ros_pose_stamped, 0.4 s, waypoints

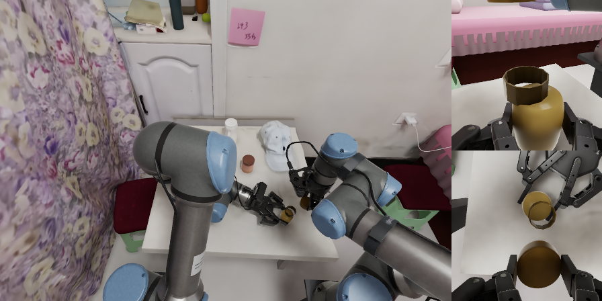R 296 -229 160, 0 0 -100, 98 21 0, 46. L 289 -181 40, -32 -91 -26, -94 33 0, 49. Camera -95 45 896, 64 3 -77, 5 -100 0
right_pose: {position: {x: 0.2960, y: -0.2290, z: 0.1598}, orientation: {x: 0.629, y: 0.778, z: -0.001, w: 0.003}}
right_gripper: {position: 0.0464}
left_pose: {position: {x: 0.2891, y: -0.1806, z: 0.0398}, orientation: {x: 0.459, y: -0.646, z: 0.352, w: 0.498}}
left_gripper: {position: 0.0490}

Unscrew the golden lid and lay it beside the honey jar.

right_pose: {position: {x: 0.3053, y: -0.2539, z: 0.0775}, orientation: {x: 0.628, y: 0.778, z: 0.000, w: 0.004}}
right_gripper: {position: 0.0067}
left_gripper: {position: 0.0090}
